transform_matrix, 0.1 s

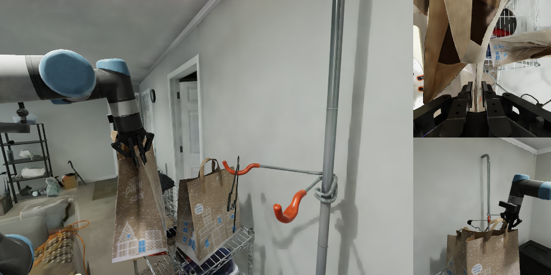R 340 150 374, 18 8 -98, 98 -1 18, 13. Camera 196 -427 525, 58 80 -15, 81 -59 -3
matrix: -0.002 0.983 0.184 0.340 0.996 -0.013 0.083 0.150 0.084 0.183 -0.979 0.374; gripper: 0.013

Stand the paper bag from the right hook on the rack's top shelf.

matrix: 0.206 0.943 0.260 0.340 0.965 -0.240 0.107 0.266 0.163 0.229 -0.960 0.350; gripper: 0.000
